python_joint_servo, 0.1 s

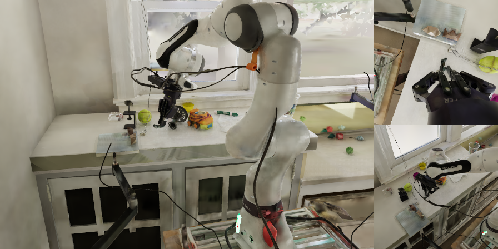R joints 0 -8 19 -132 29 125 79, 452 238 57, -8 34 -94, 97 24 1, 20. Camera -773 439 523, 91 -23 -36, -24 -97 0
arm.servo_j([-0.004, -0.131, 0.335, -2.298, 0.512, 2.176, 1.372])
arm.gripper.move(0.020)

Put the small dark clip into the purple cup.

arm.servo_j([-0.008, -0.150, 0.327, -2.283, 0.485, 2.128, 1.383])
arm.gripper.move(0.000)
